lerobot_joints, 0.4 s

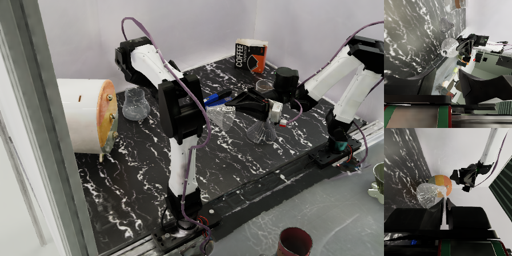R joints 50 76 21 57 -39 -84, 180 30 220, 2 100 3, 7 -3 100, 5. L joints -2 89 90 -88 54 9, 227 163 274, 1 -81 -59, -23 -57 79, 60. Camera -616 690 938, 66 -43 -62, -54 -84 0
{"right_j1.pos": 49.7, "right_j2.pos": 75.6, "right_j3.pos": 20.7, "right_j4.pos": 57.3, "right_j5.pos": -38.7, "right_j6.pos": -83.8, "right_grip.pos": 6, "left_j1.pos": -2.1, "left_j2.pos": 88.6, "left_j3.pos": 89.7, "left_j4.pos": -88.2, "left_j5.pos": 54.1, "left_j6.pos": 9.4, "left_grip.pos": 67}

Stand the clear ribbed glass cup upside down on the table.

{"right_j1.pos": 48.4, "right_j2.pos": 80.6, "right_j3.pos": 20.6, "right_j4.pos": 72.5, "right_j5.pos": -39.7, "right_j6.pos": -85.1, "right_grip.pos": 0, "left_j1.pos": -5.7, "left_j2.pos": 87.5, "left_j3.pos": 86.2, "left_j4.pos": -80.6, "left_j5.pos": 57.4, "left_j6.pos": 0.8, "left_grip.pos": 68}
